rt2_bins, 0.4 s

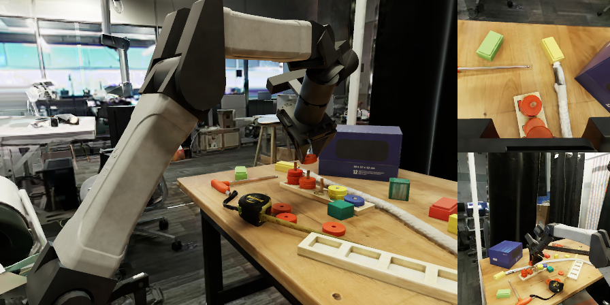R 510 110 89, 34 59 -73, 94 -25 24, 32. Camera 14 -326 234, 54 82 -20, 83 -55 -2

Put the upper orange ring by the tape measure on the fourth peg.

0 129 128 121 130 129 135 192
